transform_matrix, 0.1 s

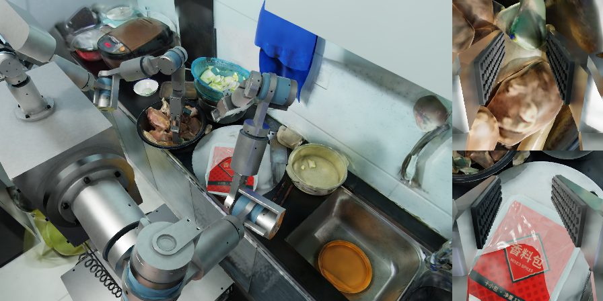R 469 -12 269, 24 54 -81, 95 -32 7, 40. L 393 194 45, -20 -4 -98, -73 -66 17, 33. Camera -21 -562 979, 43 47 -77, 74 -67 1
right matrix: 0.221 0.945 0.239 0.469 0.781 -0.319 0.537 -0.012 0.584 0.068 -0.809 0.269; gripper: 0.040
left matrix: 0.657 -0.728 -0.195 0.393 -0.747 -0.664 -0.039 0.194 -0.102 0.171 -0.980 0.045; gripper: 0.033

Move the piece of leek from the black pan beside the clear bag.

right gripper: 0.042
left matrix: 0.662 -0.735 -0.149 0.392 -0.743 -0.669 -0.002 0.193 -0.098 0.112 -0.989 0.044; gripper: 0.035
